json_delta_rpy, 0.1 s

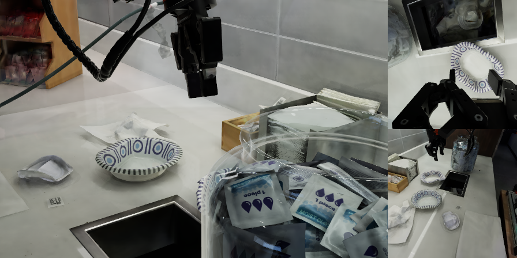R 600 26 195, -2 -31 -95, 17 93 -31, 54. Camera 228 -569 406, 48 80 -36, 86 -52 0

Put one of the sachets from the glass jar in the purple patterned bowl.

{"arm": {"position": {"x": -1.3, "y": -7.1, "z": 2.8}, "rotation": {"roll": 0.3, "pitch": -0.2, "yaw": 0.3}, "grip": 0.62}}
